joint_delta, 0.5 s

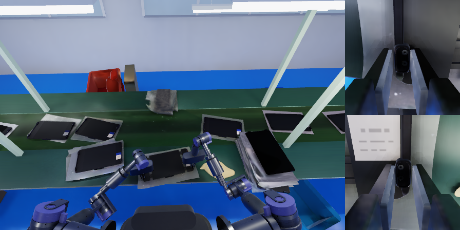R joints 135 -86 -100 -74 14 117 15, 495 -187 30, 0 0 -100, 20 -98 0, 14. L joints 53 93 -54 -88 -23 117 -70, 425 172 31, -1 1 -100, 19 -98 -1, 14. Camera -123 -18 1255, 68 -2 -73, -4 -100 0

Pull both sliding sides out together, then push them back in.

R504480494509493493512493 L487520505528504488491492
